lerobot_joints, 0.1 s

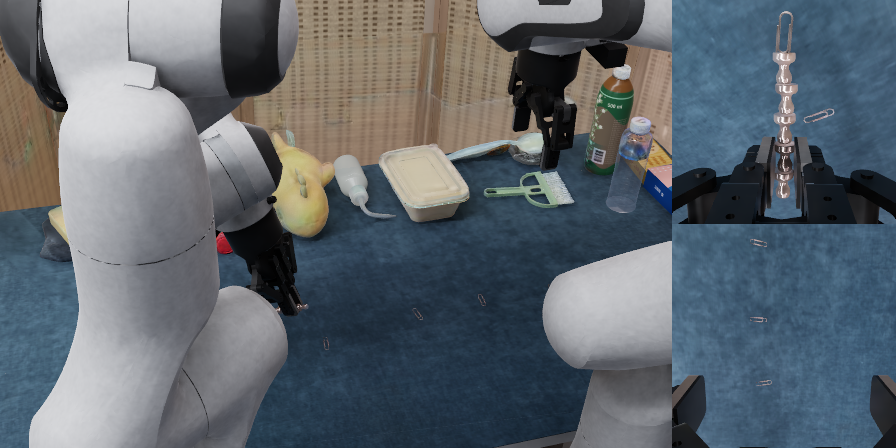R joints -1 -41 1 -152 0 114 44, 341 -253 326, 4 -2 -100, -100 -1 -4, 85. L joints 35 -1 -54 -153 -38 142 -92, 354 81 103, -17 -33 -93, 88 -48 1, 11. Camera -546 218 930, 78 -18 -60, -22 -98 0
{"right_j1.pos": -1.1, "right_j2.pos": -40.8, "right_j3.pos": 0.9, "right_j4.pos": -152.2, "right_j5.pos": -0.5, "right_j6.pos": 113.6, "right_j7.pos": 44.1, "right_grip.pos": 100, "left_j1.pos": 35.5, "left_j2.pos": -1.3, "left_j3.pos": -53.6, "left_j4.pos": -152.8, "left_j5.pos": -38.4, "left_j6.pos": 141.8, "left_j7.pos": -91.8, "left_grip.pos": 13}

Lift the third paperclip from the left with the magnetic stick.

{"right_j1.pos": -1.1, "right_j2.pos": -40.8, "right_j3.pos": 0.9, "right_j4.pos": -152.2, "right_j5.pos": -0.5, "right_j6.pos": 113.6, "right_j7.pos": 44.1, "right_grip.pos": 100, "left_j1.pos": 36.0, "left_j2.pos": 2.7, "left_j3.pos": -52.3, "left_j4.pos": -150.7, "left_j5.pos": -23.2, "left_j6.pos": 147.4, "left_j7.pos": -103.0, "left_grip.pos": 0}
